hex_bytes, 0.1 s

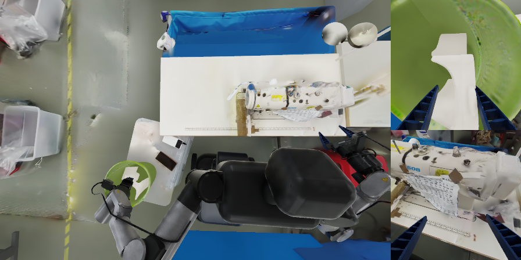R 646 876 45, -24 59 77, 95 -1 31, 101. L -425 948 -256, -21 98 4, 35 4 93, 58. Camera 1113, -5 100 6, 100 5 0

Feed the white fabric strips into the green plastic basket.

80080080080080080000081C80C8C18057F880AD2D
